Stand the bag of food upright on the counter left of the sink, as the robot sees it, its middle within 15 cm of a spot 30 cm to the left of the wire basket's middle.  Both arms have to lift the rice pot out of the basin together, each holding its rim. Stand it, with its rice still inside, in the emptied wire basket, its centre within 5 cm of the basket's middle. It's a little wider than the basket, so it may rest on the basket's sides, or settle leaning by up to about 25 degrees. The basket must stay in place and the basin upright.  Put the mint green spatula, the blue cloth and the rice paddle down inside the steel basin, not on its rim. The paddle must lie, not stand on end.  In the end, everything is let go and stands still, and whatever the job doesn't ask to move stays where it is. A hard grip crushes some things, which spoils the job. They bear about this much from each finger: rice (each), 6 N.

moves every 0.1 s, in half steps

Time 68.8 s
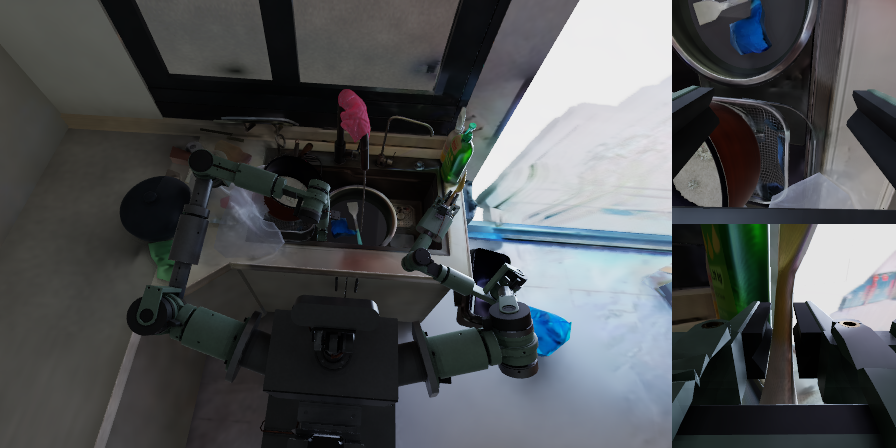C561 R613785439556503583583499444014e637792344 L492781404502598521492521403074e416691399

hold
hold
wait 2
R492478501498500502500
R484456501496498502500
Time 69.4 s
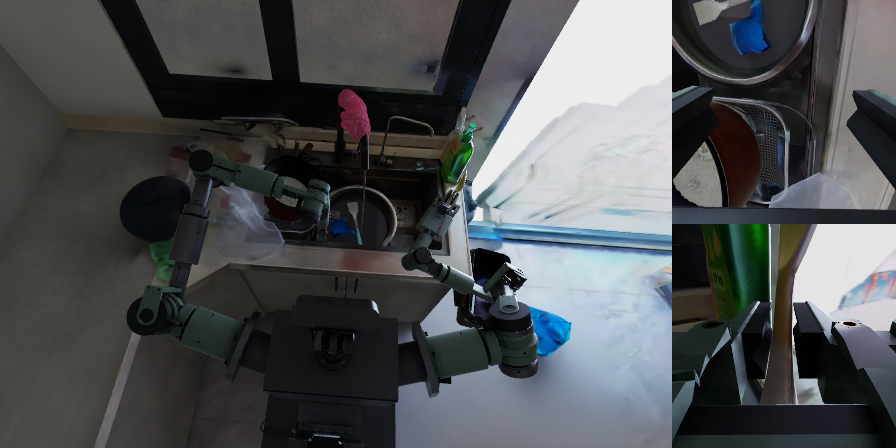C561 R613783439556504582583499444014e637792345 L492781404502598521492521403074e416691399

R446462498479482515500
R411482494462470529500
R397500491454466535500
R395516491452464535500
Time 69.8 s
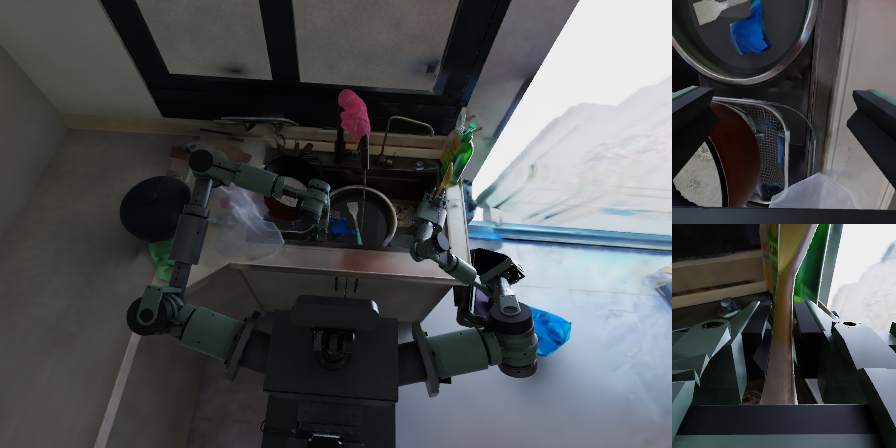C561 R597779439538533586591502459014e631788352 L492781404502598521492521403074e416691399

R395534491450462536500
R399546493448464534500
R403562495448464530500e461496515
R406574497446464530500e463498511
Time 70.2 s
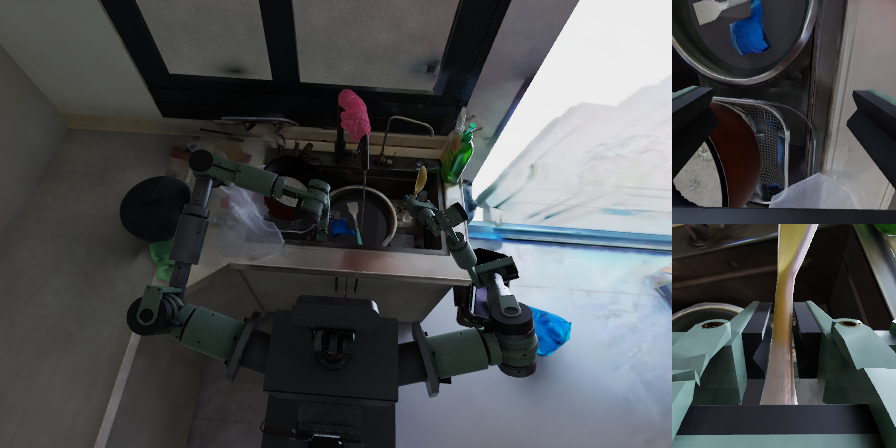C561 R573792437499573568598515485014e622785358 L492781404502598521492521403074e416691399

R408584496446466528500
R408584496446466528500
R410588500453470523500
R416596502461476521500
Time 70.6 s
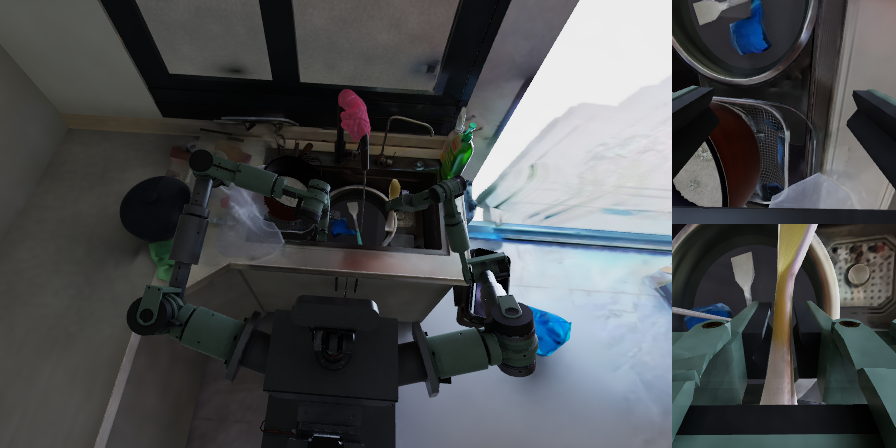C561 R555811437472590534595530499014e615784361 L492781404502598521492521403074e416691399

R426606505473484514500
R435608511483490509500
R445610510488492505500
R454608507492496505500
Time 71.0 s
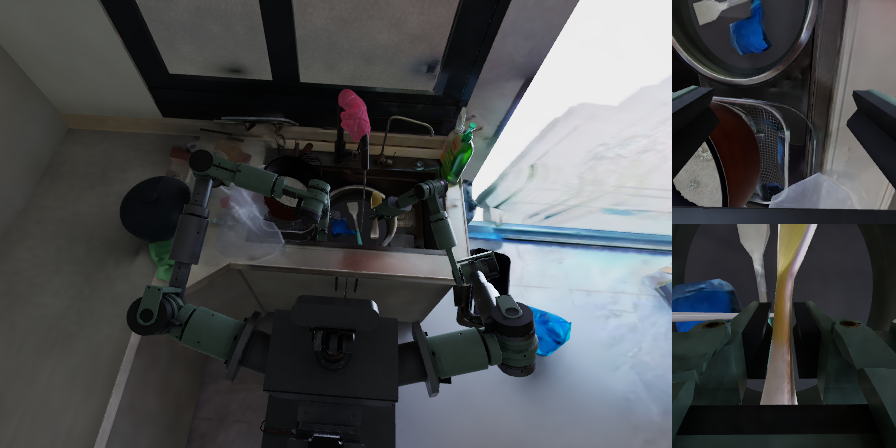C561 R542833440464591521593537503014e608786359 L492781404502598521492521403074e416691399

R470598504
R486588501
R494566498
R496548498
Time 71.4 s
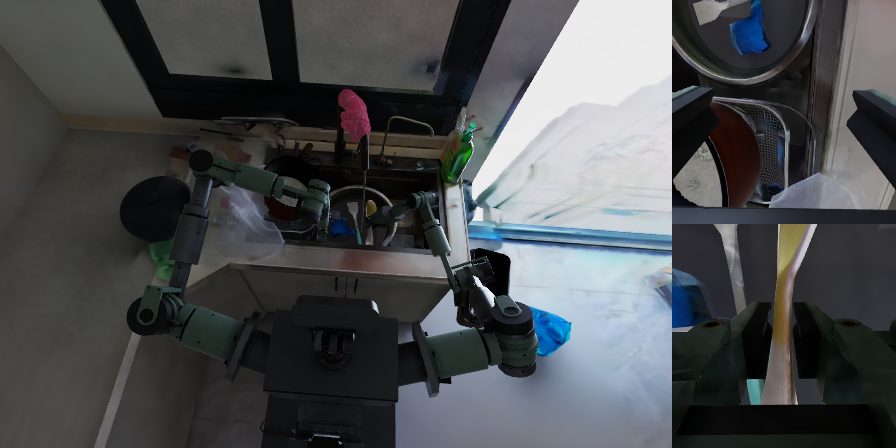C561 R539850440463591520593537502014e605789356 L492781404502598521492521403074e416691399

R498534500
R500528500
R500518500
R500506498
